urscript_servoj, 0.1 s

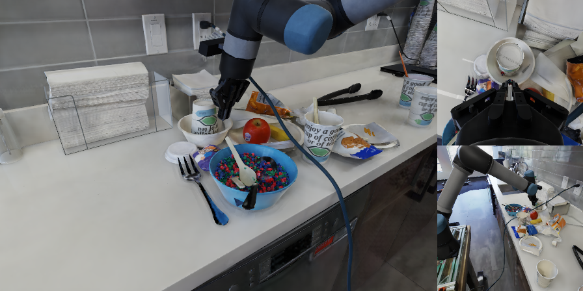R joints -166 -51 83 -137 -89 -3, 708 314 106, 25 7 -97, 29 -96 0, 9. Camera 194 658 361, 73 -47 -50, -54 -84 0
servoj([-2.9016, -0.8827, 1.4409, -2.3883, -1.5615, -0.0572])
rq_move(229)

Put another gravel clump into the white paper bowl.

servoj([-2.9013, -0.8621, 1.4324, -2.4005, -1.5618, -0.0569])
rq_move(255)
